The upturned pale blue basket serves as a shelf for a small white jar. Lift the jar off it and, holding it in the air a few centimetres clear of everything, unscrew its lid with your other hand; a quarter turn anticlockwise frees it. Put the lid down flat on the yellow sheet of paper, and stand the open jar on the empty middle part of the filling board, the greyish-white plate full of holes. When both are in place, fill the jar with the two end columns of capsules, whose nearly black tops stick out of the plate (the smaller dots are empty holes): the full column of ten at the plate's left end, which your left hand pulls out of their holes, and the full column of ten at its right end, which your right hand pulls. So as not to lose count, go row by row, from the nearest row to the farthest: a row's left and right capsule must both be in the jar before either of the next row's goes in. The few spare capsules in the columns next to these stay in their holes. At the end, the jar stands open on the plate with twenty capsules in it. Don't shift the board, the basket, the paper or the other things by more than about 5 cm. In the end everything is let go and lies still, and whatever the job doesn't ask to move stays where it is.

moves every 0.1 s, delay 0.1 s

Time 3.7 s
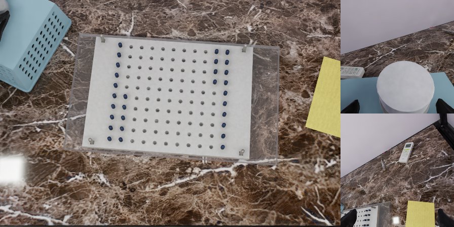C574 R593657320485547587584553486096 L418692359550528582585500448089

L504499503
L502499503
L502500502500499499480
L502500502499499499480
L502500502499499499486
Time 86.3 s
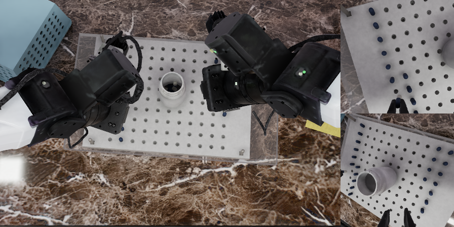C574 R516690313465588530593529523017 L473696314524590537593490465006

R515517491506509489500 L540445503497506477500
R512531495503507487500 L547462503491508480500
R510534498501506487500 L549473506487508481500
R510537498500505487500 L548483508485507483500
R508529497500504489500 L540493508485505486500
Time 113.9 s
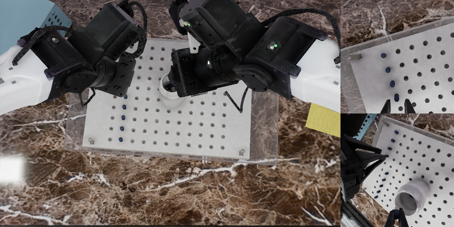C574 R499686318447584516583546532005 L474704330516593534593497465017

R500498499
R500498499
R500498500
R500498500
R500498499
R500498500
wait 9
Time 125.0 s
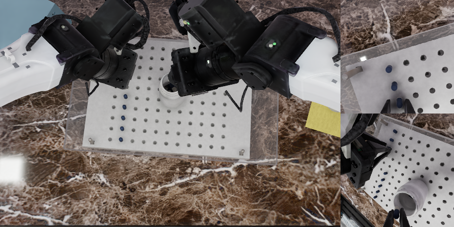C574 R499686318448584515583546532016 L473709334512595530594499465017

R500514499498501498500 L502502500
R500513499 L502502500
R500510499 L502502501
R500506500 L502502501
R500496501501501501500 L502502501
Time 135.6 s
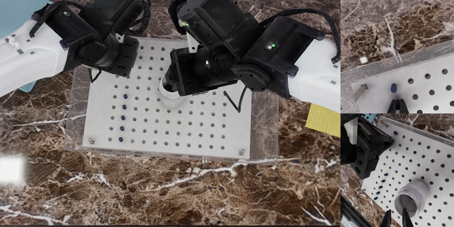C574 R500685320449584520584544532013 L474709339512595530594499465006

R562506539517517481500 L507428500511501486500
R563517539513516480500 L514418495510501481506
R561519538510515481500 L520420489506501478500
R548527528505510482500 L530442478498503478500
R537538518501506482500 L538461470491504478500
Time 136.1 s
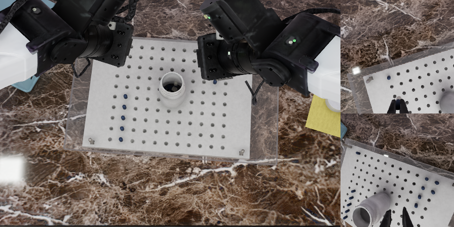C574 R514688330466587536594527522013 L476691339526589538593488464006

R529544511498504483500 L548470462488506477500
R526548507496503483500 L554469456486507476500
R525537505497503486500 L552472458487506478500
R524524505499502489500 L548474463488505481500
R522517504499502491500 L537481472491503485500
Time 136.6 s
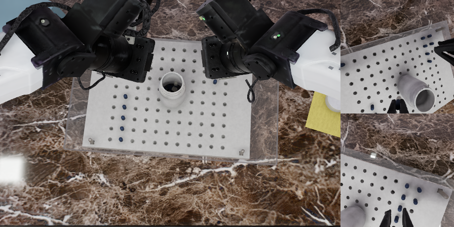C574 R519699333478591535597516517013 L490688326544587522586466463006

R520516504499501491500 L530487480493502489500
R519516503499501492500 L522490488495502492500
R518515502499501492500 L516492493497501494500
R518512502500501493500 L513490496498501494500
R518510502500501493500 L512486498500501494500
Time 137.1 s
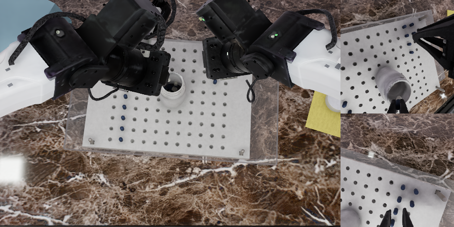C574 R520701333480592535597515517013 L496688320549586515584459465006

R517510502500501493500 L512485498500501494500
R517510502500501493500 L511485498500501494500
R515509502499501494500 L511485498500501494500
R512508500499500495500 L510486499501501495500
R507505499499500497500 L507489499501501496500
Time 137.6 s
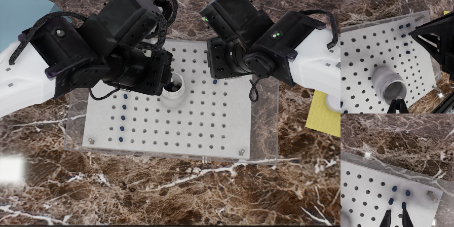C574 R523703335485592535598510516013 L498687319552585514582456465006

R504503497 L504493500
R501501497 L501496500
L499497500
L499497501
L499497501
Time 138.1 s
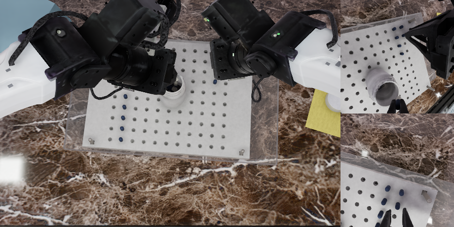C574 R525704334486593535598508516013 L499686319553584514581454464006

L499497501
L499497501
L499498500
L499498500
L499498500
L499498500
L499498500
L499498500
L499498500
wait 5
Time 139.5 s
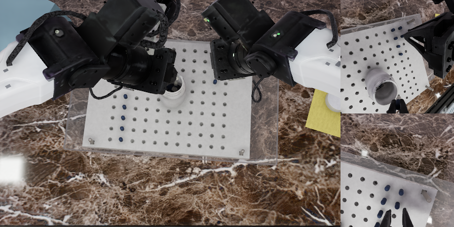C574 R525704334487593535598508516013 L499685319554583514581454464006

hold
R500506500499500499500 L499507500499500502500
R500512499498500498500 L499513500498500503500
R501517498497500497500 L499516500497500504500
R501522498496500496500 L499520500497500504500
R501517498497500497500 L500520500497500504500
R500511499 L500520499497500504500
R500504500 L500520499497500504514
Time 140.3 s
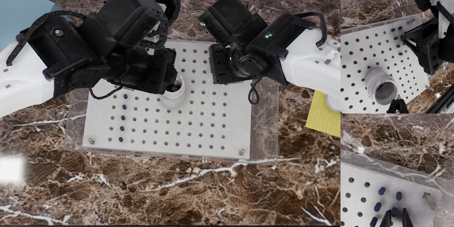C574 R525709333490594531599505516013 L499685319554583514581454464006

R500503501 L500520500497500504513
R500503501 L499520500497500504510
R500503500 L499520500497500504500
R499503500 L499518500497500504500
R499503500 L500511499498500503500
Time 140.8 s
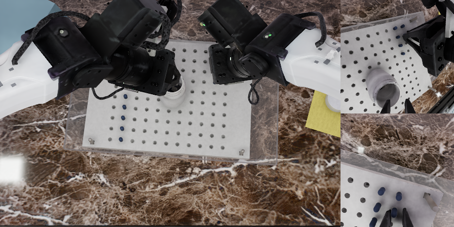C574 R525709333490594531599505516013 L499688319552585512582455465018

R500503500 L499498499500500500500
R500503501 L499487499502500498500
R500503501500500500492 L495477500504499498500
R500502500500500500492 L492468501507499498500
R499490500502500502500 L482471513512499503500
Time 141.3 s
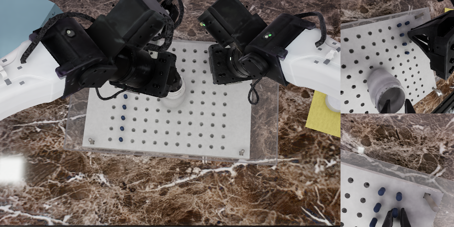C574 R525709333489594531599506516007 L499690319550586512583456465018

R500478501504500504500 L473474524517498508500
R497453501507500509500 L460485544521497514500
R494429502511500515500 L449494560523495519500
R486419497510498519506 L445502563519494519500
R480422492507496521500 L448510558514494518500
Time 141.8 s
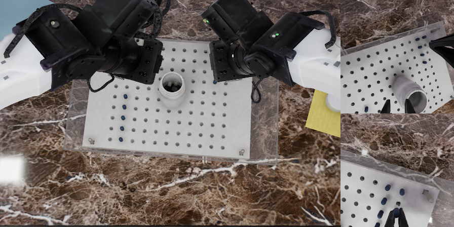C574 R524698334482591537598513517005 L487687332538587531589475463018

R470444482500492520500 L462527539506497517500
R461462476494489520500 L473541524500499516500
R452469468491486520500 L482540515498500514500
R447469464490485521500 L486533511499501511500
R449474466490486519500 L487518510500500508500
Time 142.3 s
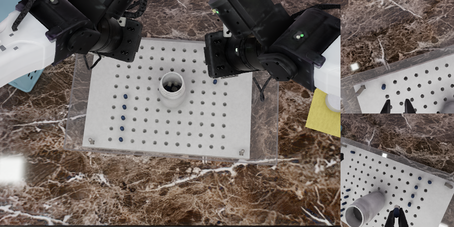C574 R514688329463587532592530525005 L479699342522592533593490465018

R454482468490488515500 L488508511502500505500
R465493475491491510500 L490504509502500504500
R472499481493493507500 L492504508501500503500
R481497488495495506500 L494504506
R486492494498497505500 L495503506
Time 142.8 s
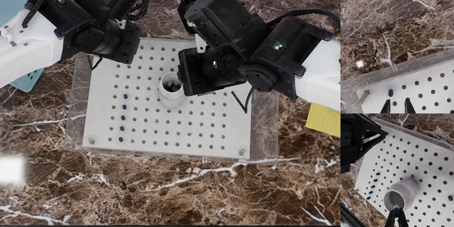C574 R502688319452586518585542531005 L476704343517593532593495465018

R488488497499498506500 L495500506
R489486498500499506500 L495498506
R489486498500498505500 L495498506
R489486499501499505500 L495498506
R489486499501498505500 L495498506
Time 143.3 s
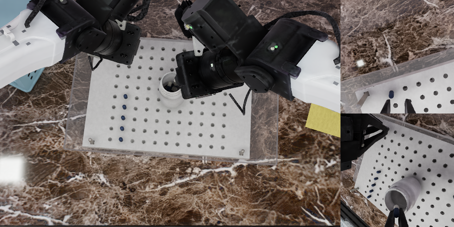C574 R501688318451586516585543531005 L476705343517593531593495465018

R491488499501499505500 L497498505
R494491499501499504500 L499498503
R496494500 L501498501
R498495501
R499496501
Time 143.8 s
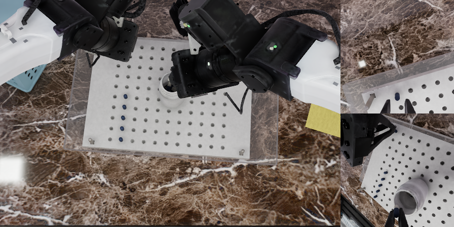C574 R499686318448584515583546532005 L475704344516593533594497465018

R500496501
R501497500
R501497500
R501498500
R502498500
R502498500
R502498499
R502498500
R502499500
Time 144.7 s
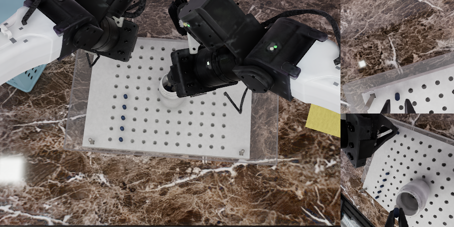C574 R498685318447583516582547532005 L475704344516593533594497465018

hold
R501502500
R501503500
R501503500
R501503500
R501503499
R501508500498500498500 L500505499499500501500
R501514500497500497500 L500511499498500502500
R501517500497500496500 L499516499497500503500
R501520500496500495500 L498520498496500504500
R501520500496500495500 L498517497497500503500
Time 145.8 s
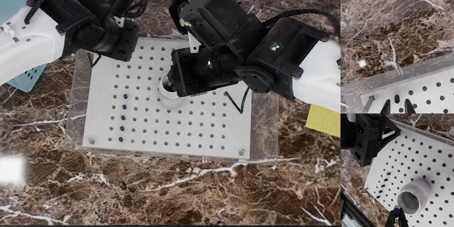C574 R499685318446583516582547532005 L475706345515594532594497465018

R501520500496500495500 L498511497498500502500
R501518500497500496514 L498506498
R501515500497500496508 L498505498
R502508500498500498505 L497505498
R502502500499500499500 L497505498
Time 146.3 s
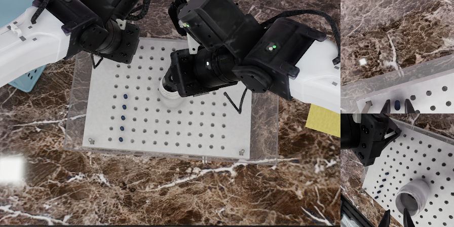C574 R498686318447584516583546532014 L475709345514594531594498465018

R505493501502501499500 L497505498499500502488
R508484501504502500500 L498505497499500502488
R520488511508505495500 L498493498501500500493
R532491521512508490500 L498481499503500497500
R547500538515513484500 L500457498506500492500
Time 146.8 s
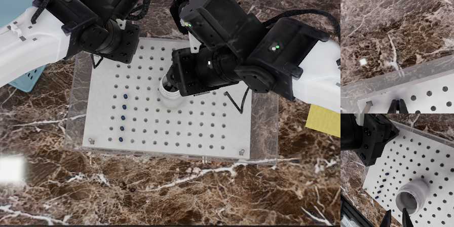C574 R500683319448583520584544532013 L475709345514594531594498465005

R558510550516516480500 L503433497509500488500
R561519553513516479500 L510423491508500483500
R559524548509514480500 L516427484505501481500
R544536532504509481500 L526449471497503479500
R532549520498506481500 L535468462490504479500
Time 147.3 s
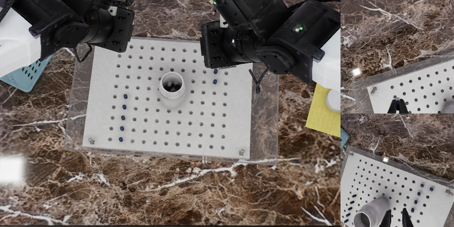C574 R515685334466586538594527522013 L477690344526588539593489465005

R524555512495504482500 L545478451486506478500
R521552509495503484500 L550479445484507478500
R520536508497502487500 L546481446485506480500
R519524507499502490500 L541484450486506482500
R516519506499501492500 L530490461489504487500
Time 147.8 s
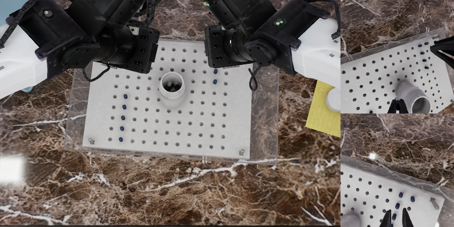C574 R520699337479591535597515517013 L492686329544586524586466463005

R515519504499501492500 L522494469491503490500
R514519504498501493500 L514494480494502493500
R513518503498501493500 L509495486496502495500
R513516503499501493500 L505493491497502496500
R512514503499501494500 L504494493498502496500
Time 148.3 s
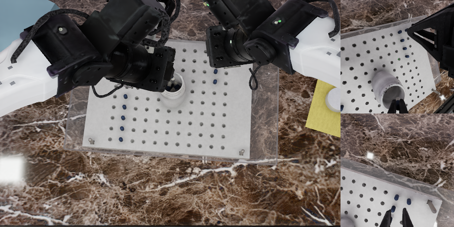C574 R521701338481592535598514517013 L498686321550585516583458464005

R512513503499501494500 L504494493498502496500
R511513503499500494500 L503494493498501496500
R511512502499500494500 L503494494498501497500
R508508501499500496500 L502494494499501497500
R505504499 L502493496
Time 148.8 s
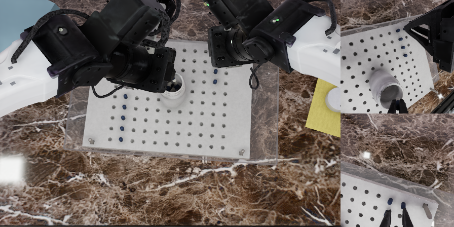C574 R523703339485593535598510516013 L499686320551585514582456465005

R502501498 L501494497
L501493498
L500494500
L500497500
hold
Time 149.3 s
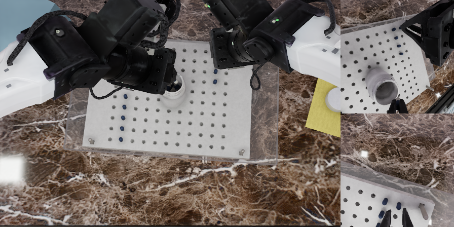C574 R525704339486593534598508516013 L499684319554583514581454464005

L499502501
L499502501
L500502500
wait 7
L499502501
L499501501
hold
R500505500499500499500 L499507501499500502500
R501511499498500498500 L500513501498500503500
R502517498497500497500 L500517501498500503500
R503522498496500496500 L500520501497500504500
R503521498496500496500 L500519501497500504500
R502517499497500497500 L500517501497500503500
R502511500 L499513501498500503514
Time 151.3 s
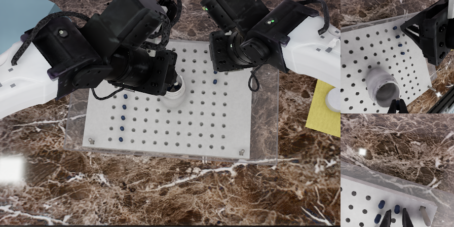C574 R525708338489594532598507516013 L499687319552584513582455464005

R501508500 L499510501499500502514
R501508500 L499509501499500502510
R501508500 L499509501
R501507500 L499509501
R501505500 L499508500
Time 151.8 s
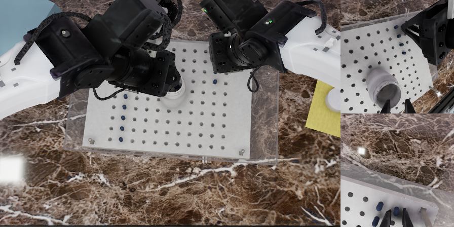C574 R525709338489594531599506516013 L499688319552585512582455465018

R501503501 L499498500500500500500
R501503500 L499488500502500498500
R501502500500500500492 L497478499503500497500
R501502500500500500492 L494470497505500496500
R500490501502500502500 L481472493506502499500
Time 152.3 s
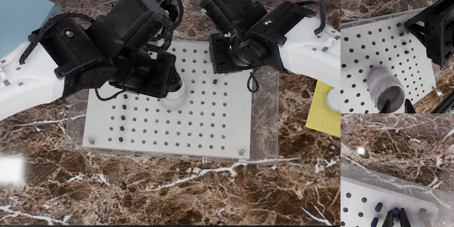C574 R525709338489594531599506516007 L499690319551585512583456465018

R499478501504500504500 L469475489507503503500
R496453501507500509500 L451478487510506508500
R493429501511499514500 L439482486512508512500
R486418496510498518506 L427483489514509514500
R480417490508496521500 L421481493515509515500
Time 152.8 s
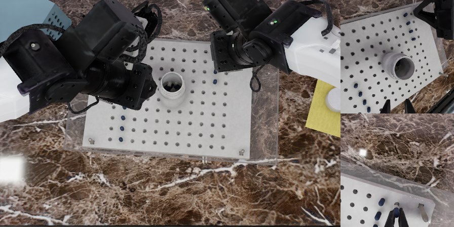C574 R525703338486593535598509516005 L487685314546587516583464457018

R469437478501493522500 L421479496516509515500
R459455469495489522500 L423479496517510515500
R450463461492487522500 L430482497516509514500
R441462454491485523500 L436484498514508512500
R443464455492486522500 L447486500512506510500
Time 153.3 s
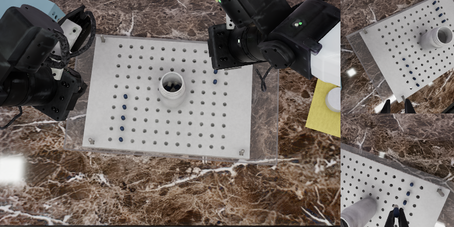C574 R515691330465589529593529525005 L458678314536588531582486445018

R447466459492488520500 L456489500509504509500
R458472470494491516500 L466492499507504508500
R465477478496494513500 L472494498505503507500
R472479487498496510500 L477495498504502505500
R477482492499497509500 L480494499503501503500
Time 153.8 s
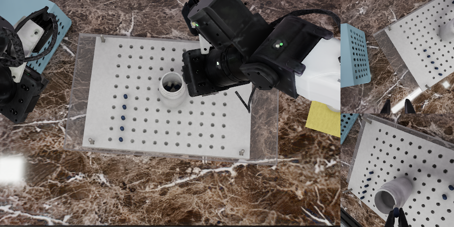C574 R504690319454587517586540530005 L448675315531588537581496441018

R481481496500498508500 L485494499503501502500
R483479498501499508500 L489495498
R483477499502499508500 L492497497
R483477499502499508500 L493497497
R483477499502498508500 L494496498
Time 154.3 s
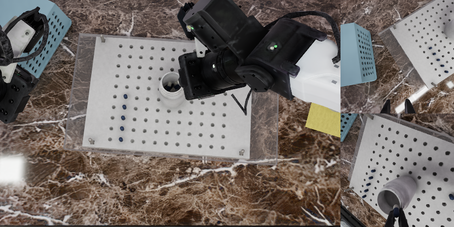C574 R503690318453587515586541530005 L445675315530587539580499440018

R485480499502499507500 L494495498
R490486499501499505500 L495496498
R496492499 L496498498
R500495499 L498500499
R501496500
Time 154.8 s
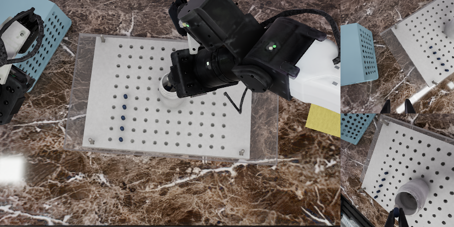C574 R499686318448584515583546532005 L443674315530587540580500440018

R501497500
R501497500
R501497500
R501497500
R501497500
R501497500
R501497500
R501497500
R501498500
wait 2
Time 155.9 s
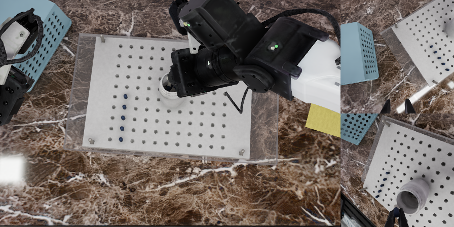C574 R499685318447583516583546532005 L443674314529587539580500440018

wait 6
R501507501499500499500
R501513501498500498500
R500516500498500497500
R500520500497500496500
R500520501497500496500
R500520501497500496500
R500519500497500496514
R500518500497500497508
R501517500497500497505
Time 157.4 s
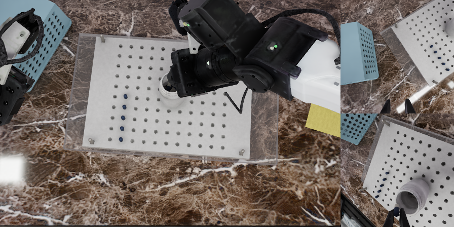C574 R499686318448584515583546532016 L443674315529587539580500440018

R501515500498500497500
R501511500
R501505500
hold
R501495500501500501500
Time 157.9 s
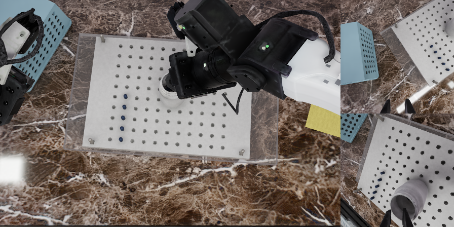C574 R499689318450585514584545531013 L443674315529587539580500440018

R501489500502500502500
R504480499503500503500
R508472497504500504500
R520474493506499500500
R532477489507497496500
R550482486509494491500
R564488486511492486500
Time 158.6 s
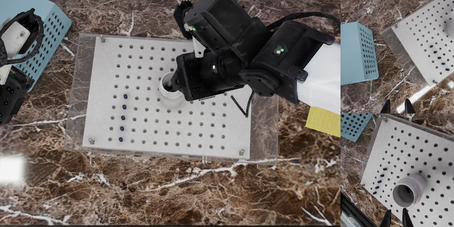C574 R502685316449584516583544533013 L443674315529587539580500440018

R576489489514491484500
R583486494516491483500
R582484496517491483500
R580484496517490483500
R573486497516491484500
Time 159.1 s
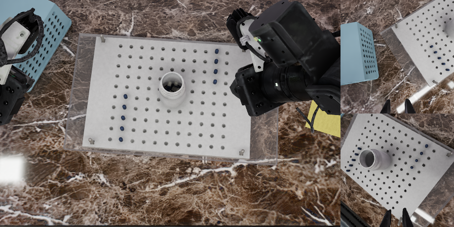C574 R529679312460588526585524547013 L443674315529587539580500440018

R568489499514492485500
R556491500512494487500
R547494500509495489500
R537497499507496490500
R532498498505497491500
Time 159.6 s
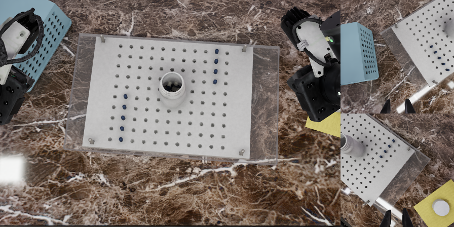C574 R546675312467587536584509553013 L443674315529587539580500440018

R526498498504498493500
R522498498503499494500
R517500498502499495500
R514501498502500496500
R512501497501500496500
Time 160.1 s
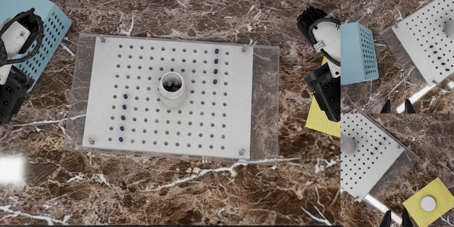C574 R552674313470587539583504555013 L443674315529587539580500440018

R511501497501500497500
R510499498
R510499498
R508499498
R506501498
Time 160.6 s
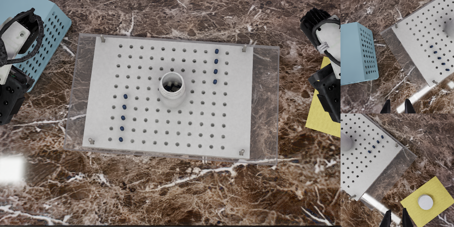C574 R554673313471587541583502555013 L443674315529587539580500440018

R503502498
R502503499
hold
hold
hold
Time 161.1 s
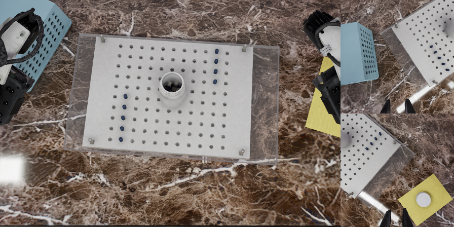C574 R555674312473587540583501556013 L443674315529587539580500440018

hold
hold
hold
hold
hold
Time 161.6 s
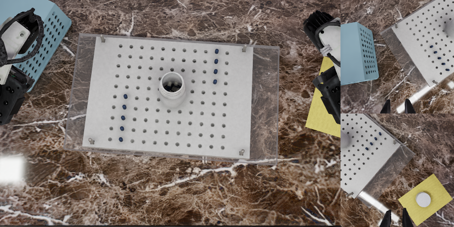C574 R555674312473587540583501556013 L443674315529587539580500440018

hold
hold
hold
hold
hold
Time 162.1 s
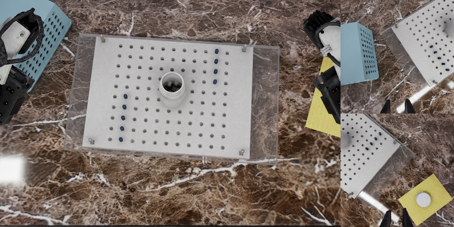C574 R555674312473587540583501556013 L443674315529587539580500440018

done
